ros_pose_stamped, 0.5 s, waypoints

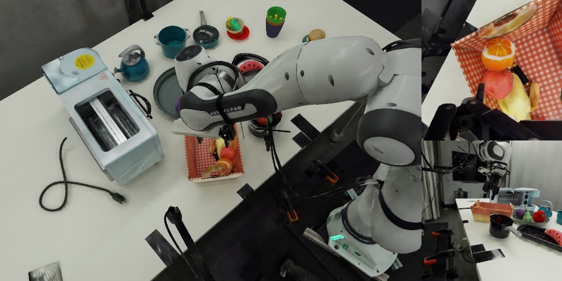R 453 174 144, -29 1 -96, 81 53 -24, 86. Camera 113 469 1059, 35 -29 -89, -65 -76 -1
pose: {position: {x: 0.4529, y: 0.1736, z: 0.1439}, orientation: {x: -0.480, y: -0.865, z: 0.066, w: 0.132}}
gripper: {position: 0.0864}

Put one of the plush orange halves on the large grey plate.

pose: {position: {x: 0.4148, y: 0.1828, z: 0.1386}, orientation: {x: -0.484, y: -0.862, z: 0.070, w: 0.134}}
gripper: {position: 0.0865}
